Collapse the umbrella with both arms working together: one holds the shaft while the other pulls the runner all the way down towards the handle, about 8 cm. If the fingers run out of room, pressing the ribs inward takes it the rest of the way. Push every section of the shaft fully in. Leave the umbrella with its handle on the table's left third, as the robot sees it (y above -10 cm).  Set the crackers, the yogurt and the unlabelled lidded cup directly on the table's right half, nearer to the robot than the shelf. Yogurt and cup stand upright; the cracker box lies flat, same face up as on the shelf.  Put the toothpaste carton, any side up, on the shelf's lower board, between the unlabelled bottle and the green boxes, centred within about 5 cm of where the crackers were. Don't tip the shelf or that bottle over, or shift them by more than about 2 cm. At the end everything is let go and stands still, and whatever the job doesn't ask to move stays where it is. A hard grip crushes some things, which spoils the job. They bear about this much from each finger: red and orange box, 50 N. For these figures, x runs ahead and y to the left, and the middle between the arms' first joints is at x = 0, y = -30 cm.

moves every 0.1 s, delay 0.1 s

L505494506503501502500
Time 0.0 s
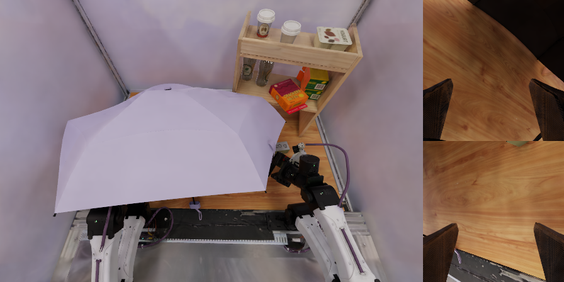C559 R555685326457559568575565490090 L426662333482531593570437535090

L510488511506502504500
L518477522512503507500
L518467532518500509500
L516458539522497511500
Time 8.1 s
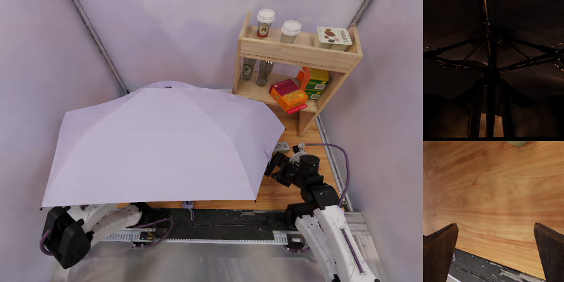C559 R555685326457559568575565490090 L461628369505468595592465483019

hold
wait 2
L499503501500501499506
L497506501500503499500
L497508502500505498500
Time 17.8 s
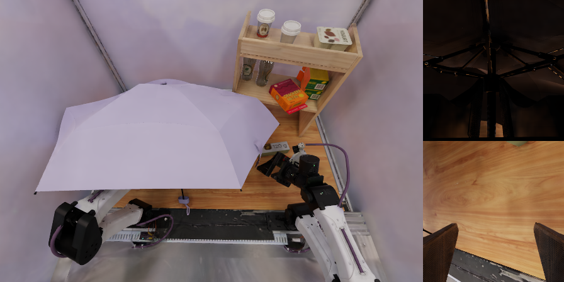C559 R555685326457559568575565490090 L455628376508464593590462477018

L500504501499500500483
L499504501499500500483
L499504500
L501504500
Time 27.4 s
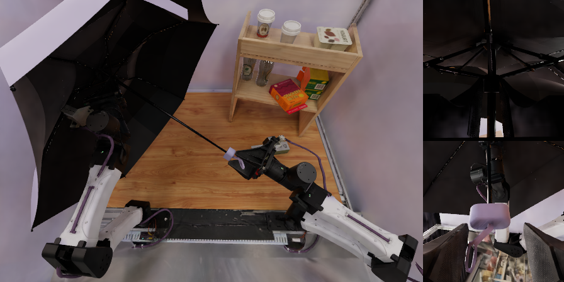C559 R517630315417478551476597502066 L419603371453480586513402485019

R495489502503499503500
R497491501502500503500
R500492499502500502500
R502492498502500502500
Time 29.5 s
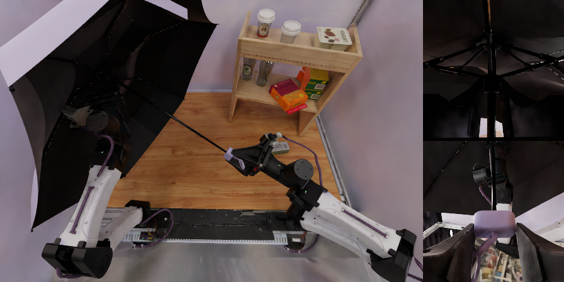C559 R515628316416476549475597503048 L419603371453480586513402485019

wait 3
R491498505
R483496510
R471491516
R463485521 L502500501
R465486520 L505500502500503500490
R466486521 L506500502500504501490
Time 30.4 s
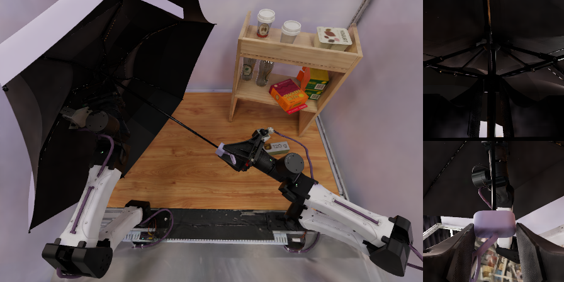C559 R507626320415476548475597503048 L417603370450480584513402485019

R465489522 L506500502500504500490
R467490521 L506500502500504500490
R465489523 L506500502500504500490
R464489523 L506500502500504500490
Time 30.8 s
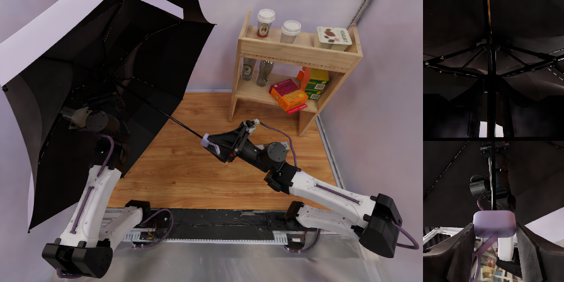C559 R498623325415476547474597503048 L417603370450480584513402485019

R466490522 L505500502500504500490
R464490524500503500490 L505500502500503501490
R464490524500503500490 L504501502
R466491524499504500490 L503501501
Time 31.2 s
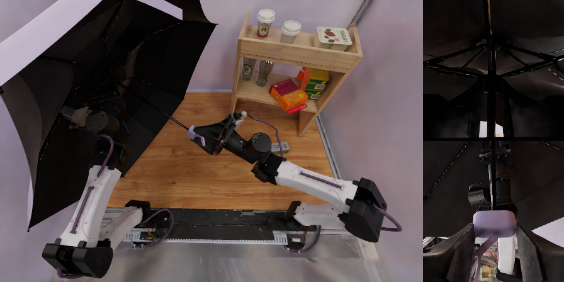C559 R487620331415476546474597503048 L418602371452480585513402484019

R464491525499504500490 L503501501
R463491525499504500490 L502501501
R465491525499504499490
R464492525499504499490
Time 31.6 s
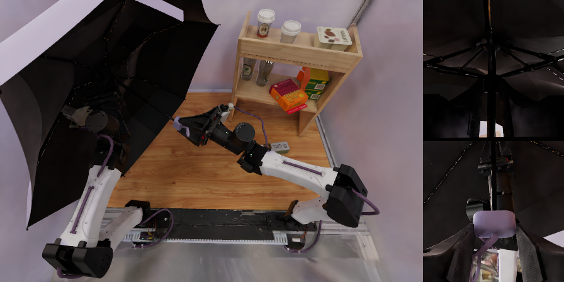C559 R475616338415475546474597503048 L419602371453480586513402484019

R464492525499504499490
R466492524499503499490
R464492524499503499490 L499502500
R463493524499503499490 L499502500
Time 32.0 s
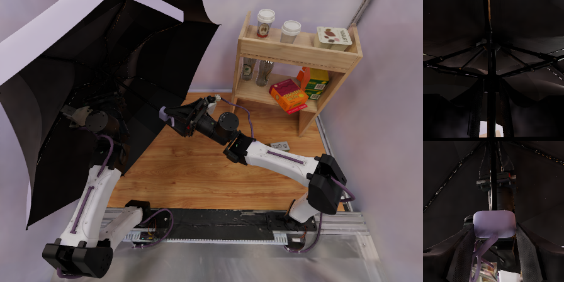C559 R466614344415475546474596504048 L419602371454479586513402483019

R465494523498503499490 L499502500
R464494523498503499490 L498503500
R465494521498503499490 L498503500
R465495520498503499490 L498503500
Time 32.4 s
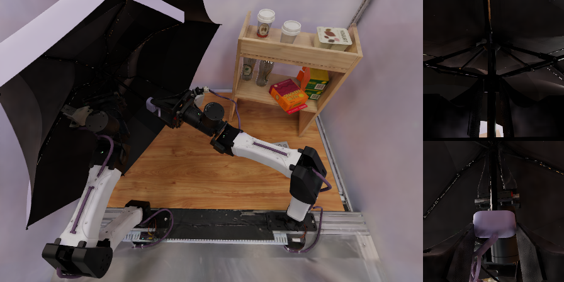C559 R456611350415475546474596504048 L419602371454479586513402483019

R475498514498503499490 L498503500
R479499511498503499490 L498502500
R481499510498503499490 L497501500
R480499511499503499490 L498501500
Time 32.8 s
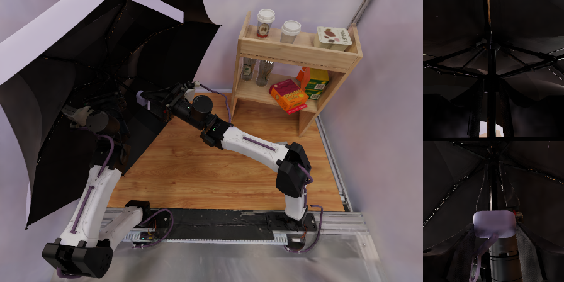C559 R447608355415475547474597504048 L419602371454479586513402483019

R482499509499503499490
R487501506499503499490
R488501505499503499490
R488501505499503499490
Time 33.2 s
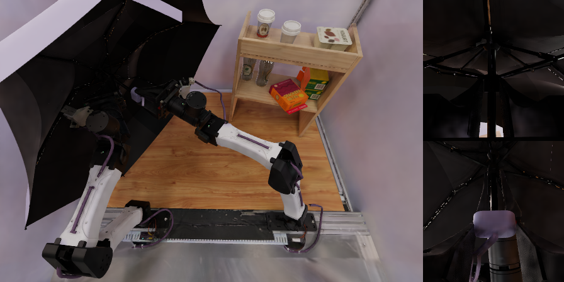C559 R443607358415476547474597503048 L419602371453479586513402483019

R487501506499503499490
R487501507499503499490
R487501506
R490502505
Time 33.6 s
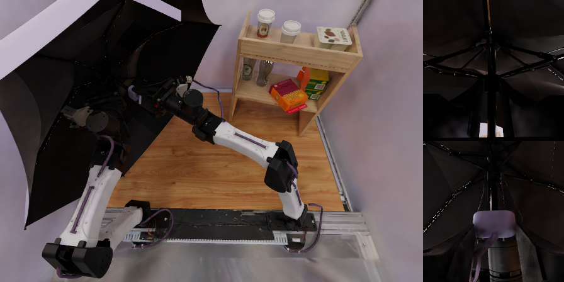C559 R441607359415476547474597503048 L419602371453479586513402484019

R492503503
R494503502
R494503502
R495503502
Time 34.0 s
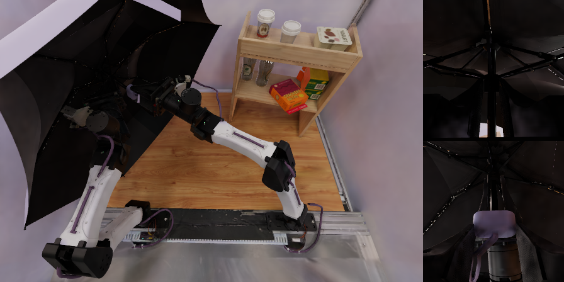C559 R440606360415476547475597503048 L418602371453479586513402484019

R495503502
R496503501
R496503501
R497503500
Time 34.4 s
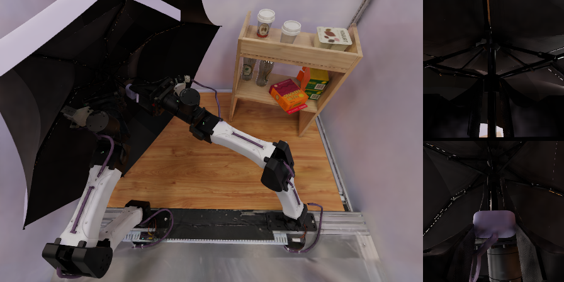C559 R439606360416476549475597503048 L418603371453480586513402484019

R498503500
R499503500
R499503501
R499503500
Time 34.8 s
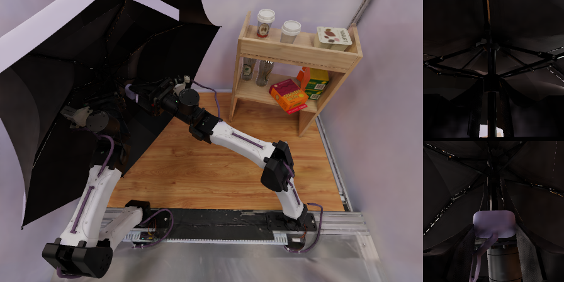C559 R439607360416477549475597503048 L418603371452480586513402484019

R499503500
R499503500
R499503500
R499503500
R499503500
R499503500
R498505504500501499490 L511501502499506501490
R498508507499503499490 L521502503499511502490
R497512510498504499490 L531503504499516504490
R497516513497505498490 L541505505498521505490
R496519516497506498490 L550506504498526506490
R495523518496507497490 L559507504498530507490
R494523520496507497490 L561508504497531507490
R492524521496508497490 L563508504497532508490
R491524522496508497490 L563508504497532508490
R491524523496508497490 L563508504497532507490
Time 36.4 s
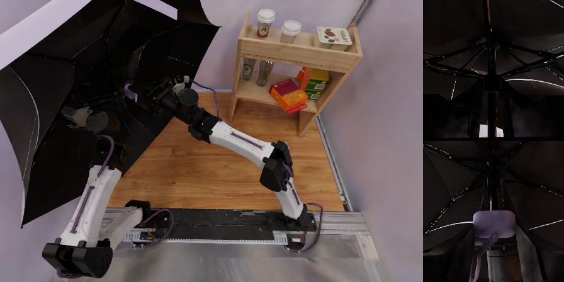C559 R438606360416477550475597503048 L418603371452480585513402484019

R490520520496506497490 L553507504498527506490
R491516517497505497490 L543505504498522505490
R492513511498502496490 L527503502499515503490
R494511507498500496490 L517501501500510502490
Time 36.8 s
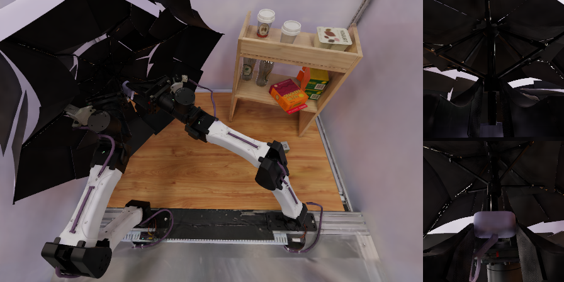C559 R436606362418475552473596503048 L421603372456480588513402485019

R495509506499500497490 L514500501500508502490
R497509505 L514500501500507502490
R498507504499499498490 L511500500500506501490
R498506503 L509499500500505501490
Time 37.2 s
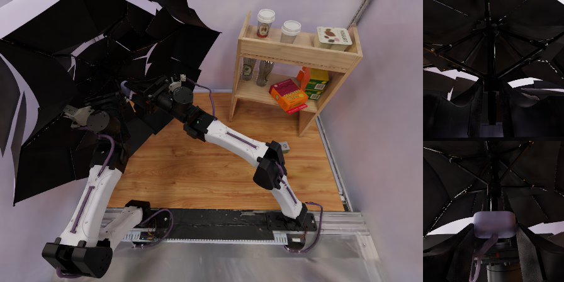C559 R435606363418476552474596503048 L420603371455480587513402485019

R499504502 L506499499500503501490
R499503501500498498490 L504499499501502500490
R500502501 L502498499501501500490
R500500500 L499498499501499500490
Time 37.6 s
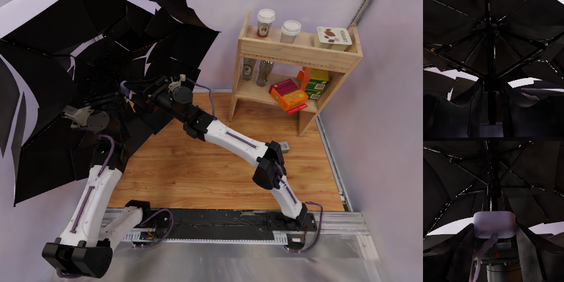C559 R435606363418476551474597503048 L419603371454480587513402485019

L499498499
L500498499
L500498499
L500498499
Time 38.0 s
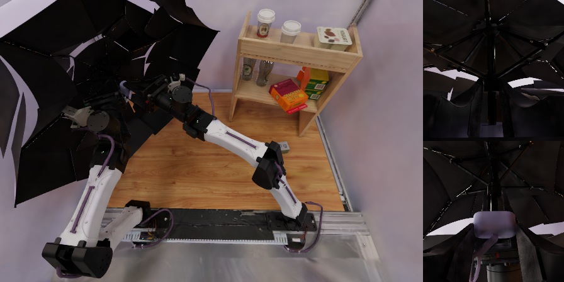C559 R434606363417477551475597503048 L419603371453481586513402485019

L500498499
L500498499
L500498499
L501498499
L500498499
L500498499
R500501498 L500498499
R500501498 L500498499
R499501498 L500498499
hold
L500498499
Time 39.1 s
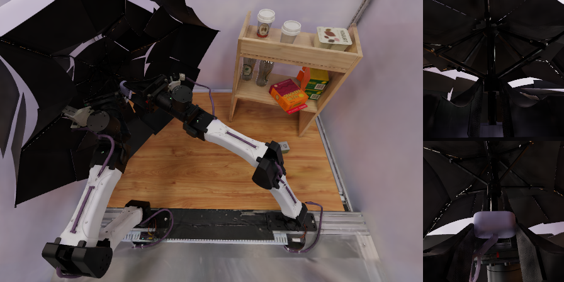C559 R434606363417477551475597503048 L419603371453480586512402485019

hold
L500499499500500500514
L500499499500500500506
L500499499500500500505
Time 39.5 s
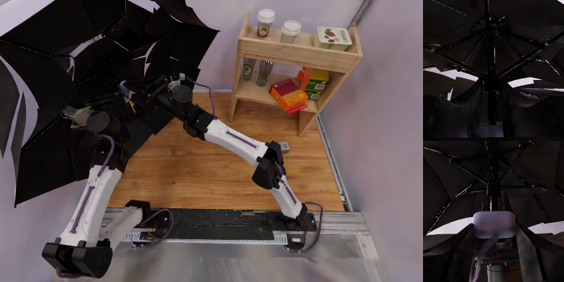C559 R434606362417477550475597503048 L419603371453480586513402485019

L498499500
L498498499
L498498499502500497500
L498498499502500497500
L498498498502500497512
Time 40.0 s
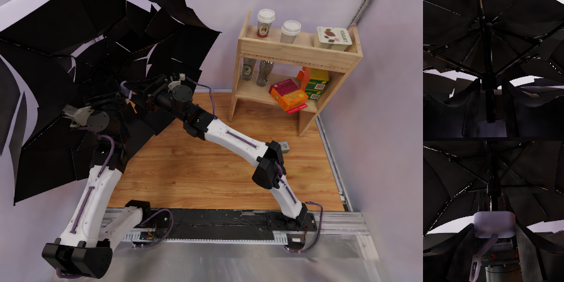C559 R434606363416478551476597502048 L420603371454480587515402486025

L499499496502500498512
R501498500 L501501488501499498509
R501496500 L503505481
R501496500 L511509471
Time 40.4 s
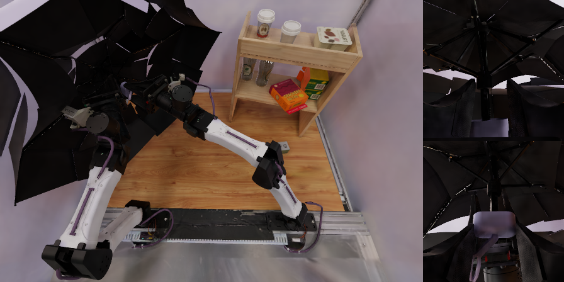C559 R434607363416479550477597502048 L420603370455479587513402484037

R502497501 L518512465
R502495501501501503490 L512515477497497501500
R502493500501500504490 L510525483492494504500
R502493499501500504490 L508531486489491506500
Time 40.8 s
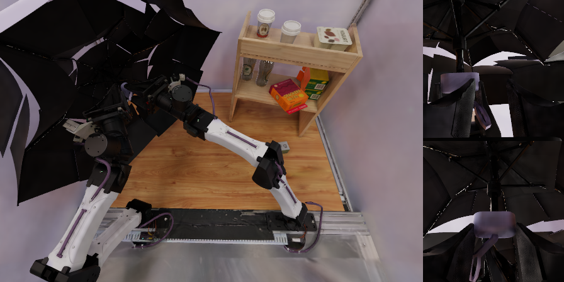C559 R434608363416481550478598501048 L428599358462473588508404474037

R502493499501500504490 L510534485488491507500
R501494499501500504490 L504531485486491512505
R501495499 L494530488483490517505
R501497499 L492534489479492522505
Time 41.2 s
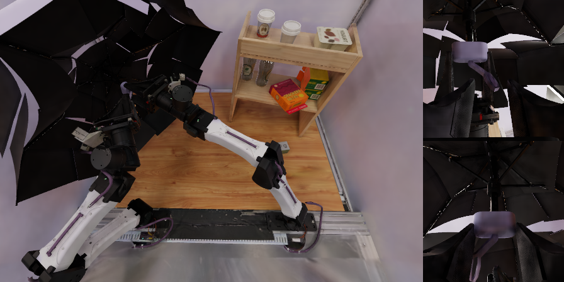C559 R434607363416479550477597503048 L436604352466475591510403477038

L496540490476495526500
L499544491475498529500
L500545492475499531500
R500498499 L503541495476500532500
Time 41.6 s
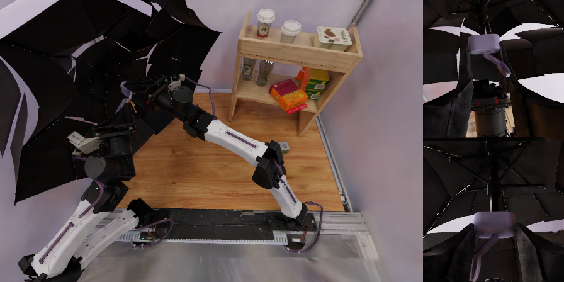C559 R434607363417477550475597503048 L436609346471480594527404488042

L508536499478502532500
R503499502502501498490 L512532502479504532500
R505500504504503497490 L513531503480505532500
R509502508509506494490 L514531503480506532500
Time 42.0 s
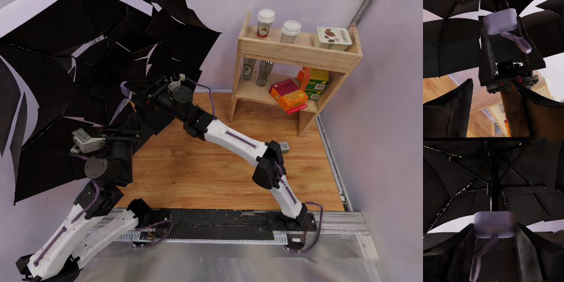C559 R434607363417477550475597503048 L439615344481488597548412499042

R513503512513509492490 L515533503480507532500
R518500516517512491490 L513534502481508532500
R523491517520514492490 L511533500482508532500
R530481520523515493490 L509533497482508532505
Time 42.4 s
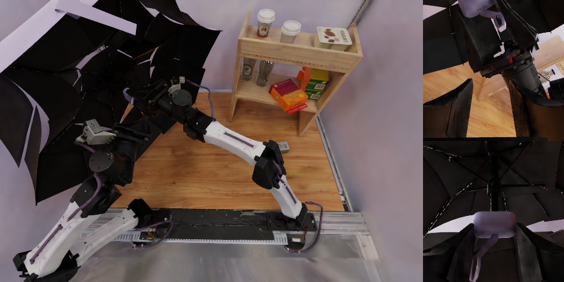C559 R433615364416482552485598510048 L445621345493498600567426503042

R534472521525516494490 L508532496483508531505
R536466519525516495490 L507532494483509531500
R535470519526517493490 L504532493484509531500
R528483517521514494490 L502531491484509531500
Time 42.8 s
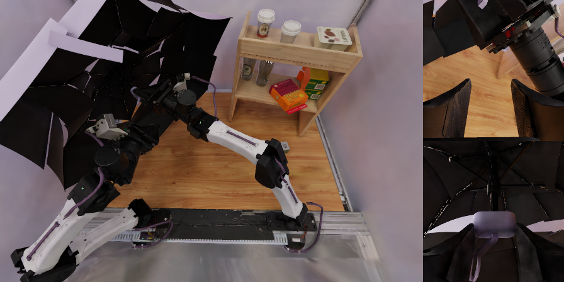C559 R438617370420480557495596528048 L450626343505510599582443501047

R522495514517512494490 L501531490485510530500
R516506512511509496490 L499531488485510530500
R511515512508507495490 L497531487485511530500
R507523513504506494490 L495529485486511530500
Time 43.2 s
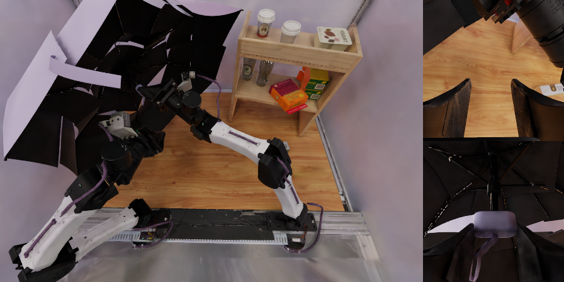C559 R441617371424473559499591540048 L453632340516523596592461494047

R504531515502505492490 L494527485486512530500
R501539517499505491490 L492527483486512529500
R498547519497505489490 L490526483487512529500
R495555522496505488490 L489523485489510525500
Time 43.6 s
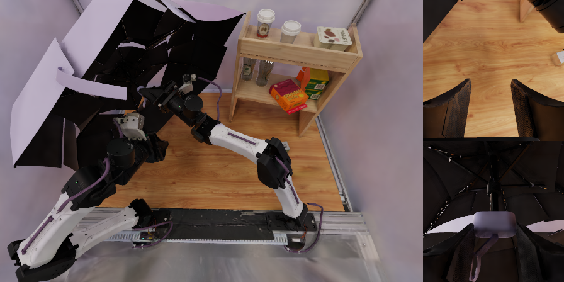C559 R442618371425469558497590544048 L456638335524538589596479483047

R492564523495505486490 L488520487491507522500
R490572525494504485490 L488514493494503517500
R491571524493504484490 L488509497496500514500
R492569523492504483490 L487506500498498511500
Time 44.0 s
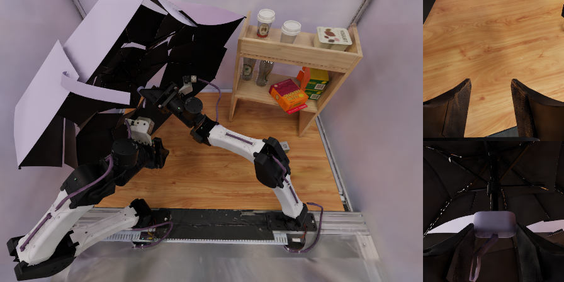C559 R441619372426466558495589546048 L456643331528548583596490473047

R490576523490504481490 L487504502499497509500
R491575523490504481490 L488502502500497508500
R491575523490504481490 L488502503500496508500
R491573522490504481490 L489501503501496507500
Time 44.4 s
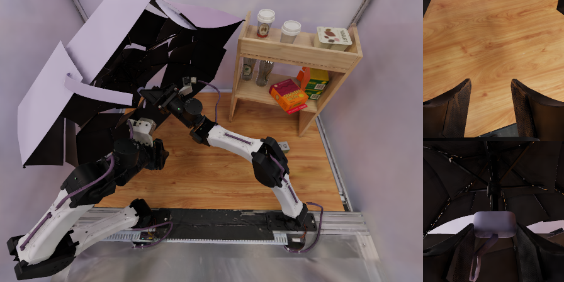C559 R441621373426465558495589546048 L456644331528550582596493472047

R492571521490504481490 L490501504501496506500
R493570521490504481490 L493501503501497504500
R493569521490504481490 L495500502
R491577522489504480490 L498499501
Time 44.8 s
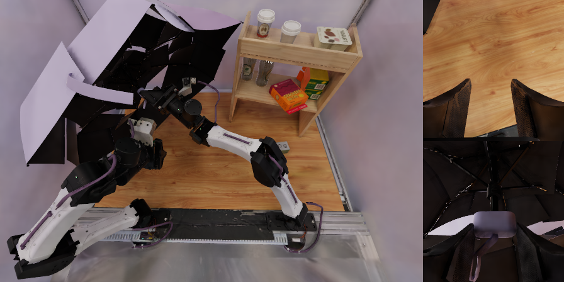C559 R440622373426465558495589546048 L453644331523552582597498474047

R492572521490504480490
R492572520490503480490
R493566518490503482490
R493558514491502484490
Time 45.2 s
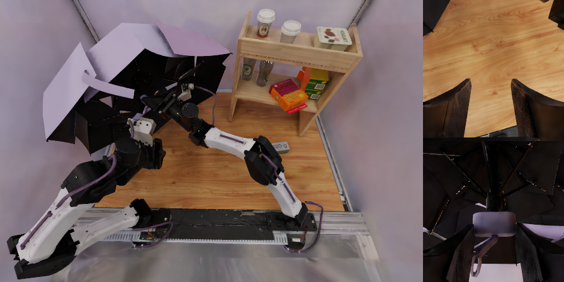C559 R438636377425475561503591542049 L453644331522552583597499475047

R492548509493501487490
R491537505494500491490
R491525503494499495490
R488523501492498497490
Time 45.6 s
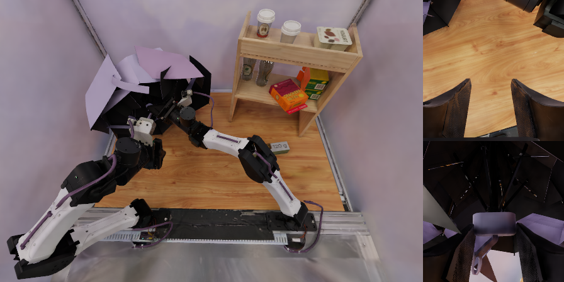C559 R436652382425487564517591539048 L453644331522552583597499475047

R486531503491498496490
R486539503489498495490
R488538501488498494490
R489543501487498493490
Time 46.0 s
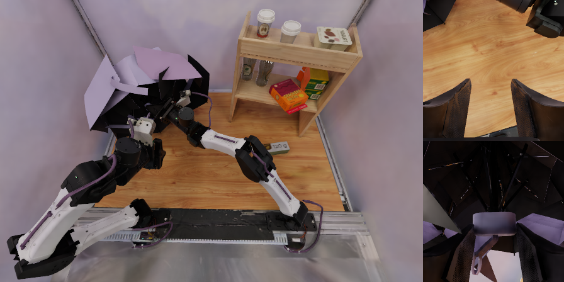C559 R434653384425484564516590542048 L453644331522552583597499475047

R489548501485498492490
R490548500485498492490
R490552500484498491490
R490555500483498490490
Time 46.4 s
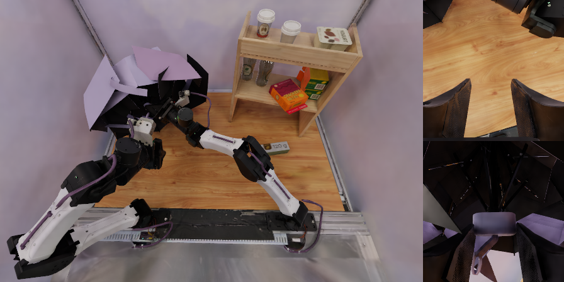C559 R433653385425482564515589543048 L453644331522552583597499475047

R489557500483498490490
R490557500482498490490
R490559500482498489490
R490560499481498489490
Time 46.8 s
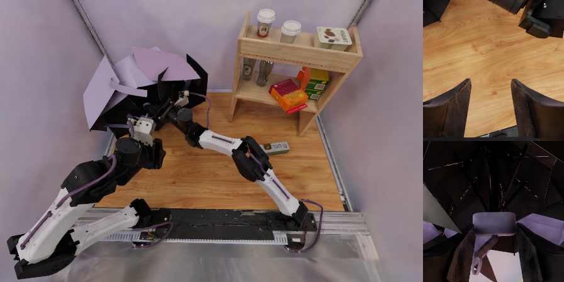C559 R432654385425480564514589544048 L453644331522552583597499475047

R490562499481498489490
R491564499480498488490
R491563499480498488490
R491563498480498488490
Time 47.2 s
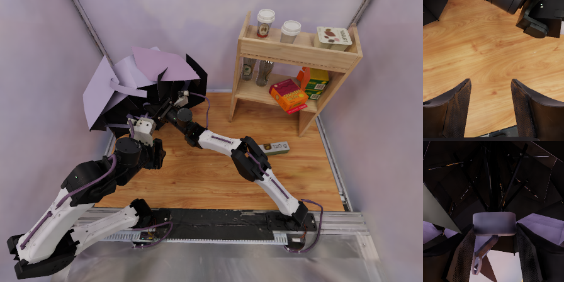C559 R432654386425480563514588545048 L453644331522552583597499475047

R492563498480498488490
R492563498480498488490
R492563498480498488490
R492562498480498488490
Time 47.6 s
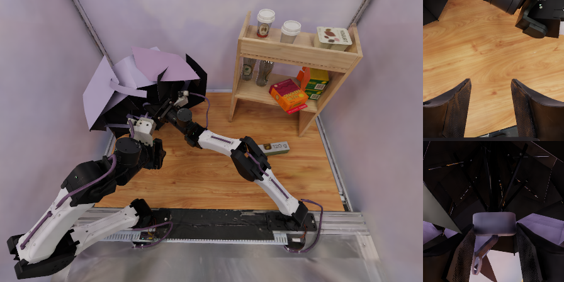C559 R432654386425480563514588545048 L453644331522552583597499475047

R493562498480498488490
R493562498480498488490
R493562497480498488490
R493561497480498488490
R493561497480498488490
R494561498480498488490
R494561498480498488490
R494561498480498488490
R493561497480497488490
R493561497480497488490
R500500500500500500490
hold
R499504500
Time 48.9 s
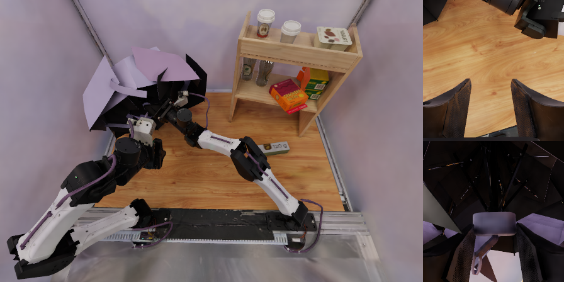C559 R431654386426479563514588546048 L453644331522551583597499475047

R499503500
R500503500497500498490
R500502500497500498490
R500502500497500498490
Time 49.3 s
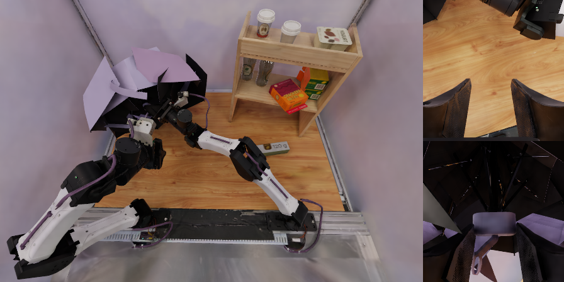C559 R431655386426478563513587547048 L453644331522551583597499475047

R500501499494498499490
R500500499492496500490
R500498499488494502490
R501496499484491504490
R501494498479488505490
R499493495476486506490
R496496489474484507490
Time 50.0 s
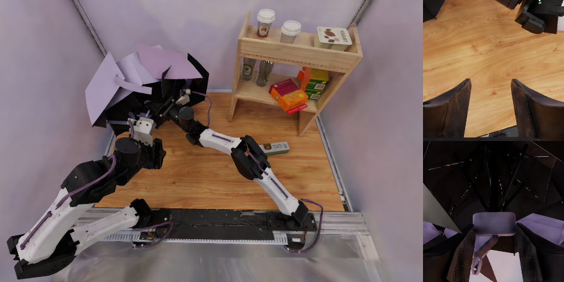C559 R434653389426477563509590543048 L453644331522551583597499475047

R493500485472483507490
R488506478470481507490
R484512472468479506490
R483519471467479505490
